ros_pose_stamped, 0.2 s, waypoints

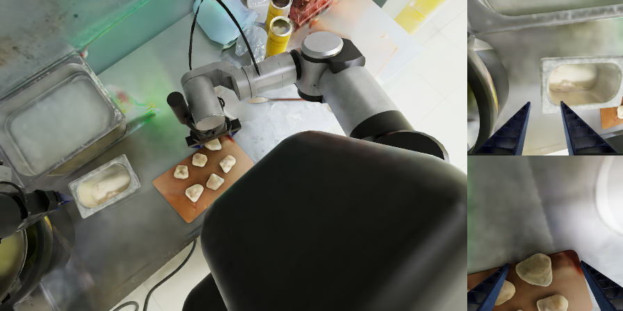R 337 -93 13, 0 0 -100, -35 -94 0, 103. L 438 327 150, 14 -17 -97, -19 -97 14, 45. Camera 138 6 784, 16 -14 -98, -67 -75 0
right_pose: {position: {x: 0.3372, y: -0.0932, z: 0.0134}, orientation: {x: -0.984, y: 0.179, z: -0.002, w: 0.000}}
right_gripper: {position: 0.1031}
left_pose: {position: {x: 0.4377, y: 0.3272, z: 0.1501}, orientation: {x: 0.990, y: -0.090, z: 0.080, w: 0.080}}
left_gripper: {position: 0.0446}

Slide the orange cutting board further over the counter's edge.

right_pose: {position: {x: 0.3342, y: -0.0872, z: 0.0134}, orientation: {x: -0.984, y: 0.176, z: -0.002, w: -0.001}}
right_gripper: {position: 0.1034}
left_pose: {position: {x: 0.4375, y: 0.3270, z: 0.1500}, orientation: {x: 0.990, y: -0.090, z: 0.080, w: 0.080}}
left_gripper: {position: 0.0439}
